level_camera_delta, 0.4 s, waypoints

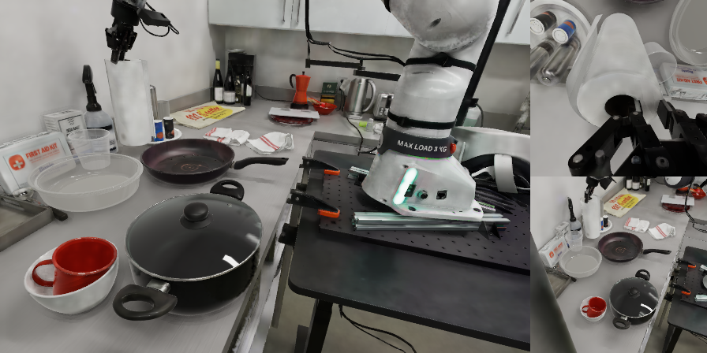R -457 92 918, -36 93 3, -10 0 -99, 26. Camera 434, 3 46 89, 100 -7 0

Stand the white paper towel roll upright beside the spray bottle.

R499542499499500499474
